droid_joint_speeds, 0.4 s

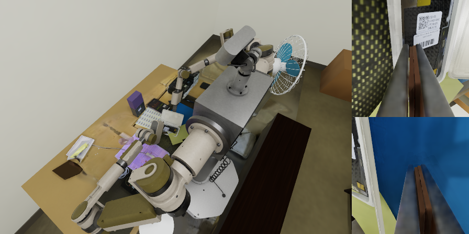R joints -26 53 -99 -84 -56 -147, 374 -113 44, -20 53 -82, 28 -78 -57, 0. L joints 38 50 -118 -59 46 -94, 317 64 47, 3 -59 -80, 28 -77 58, 0. Camera -71 421 951, 37 -46 -81, -78 -62 0

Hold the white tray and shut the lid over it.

[-0.01, 0.00, 0.00, 0.00, 0.00, 0.00, 1.00, 0.01, 0.04, 0.06, -0.07, -0.02, 0.06, 1.00]
